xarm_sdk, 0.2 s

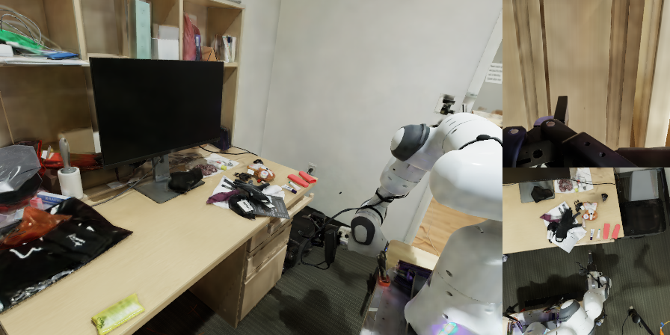R 437 469 -123, 5 98 -21, 2 21 98, 88. Camera -580 163 603, 78 47 -42, 55 -83 11
arm.set_servo_cartesian([437.2, 468.7, -123.3, 102.4, -0.6, 176.7])
arm.set_gripper_position(850)

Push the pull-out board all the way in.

arm.set_servo_cartesian([428.8, 463.9, -132.0, 103.9, -0.3, 176.4])
